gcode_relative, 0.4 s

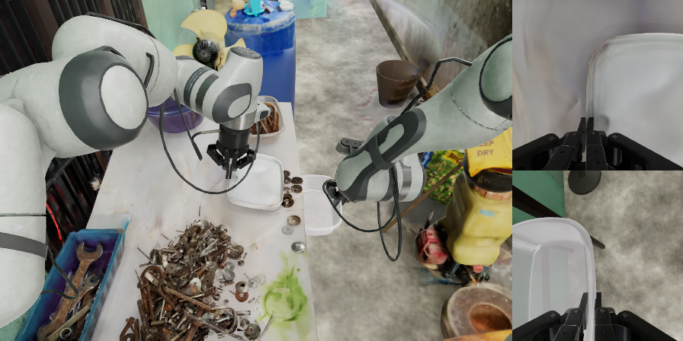R 639 -192 -50, 27 21 -94, -7 -97 -24, 10. L 672 110 48, 1 16 -99, -9 -98 -16, 4. Camera -104 45 753, 74 -1 -67, -3 -100 -3

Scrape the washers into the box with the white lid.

T1 G91 G1 X0.0 Y0.0 Z0.0 A0.0 B0.0 C0.0 S0.5
T2 G91 G1 X-5.5 Y-35.4 Z-0.2 A0.2 B0.0 C0.1 S0.0
